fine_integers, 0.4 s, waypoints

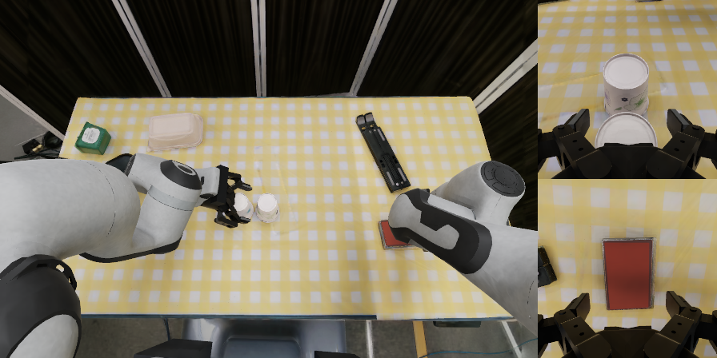R 432 -379 89, -1 0 -100, -99 -14 1, 85. L 465 63 67, 3 -71 -71, -100 -4 0, 85. Camera 224 -20 867, 37 4 -93, 7 -100 -1
43172,-37876,8926,23698,-20589,-78,8489,46469,6287,6690,18036,-17265,7454,8463

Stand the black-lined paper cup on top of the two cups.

43176,-37881,8908,23694,-20601,-73,8500,46946,15121,12871,18043,-17253,7450,8455
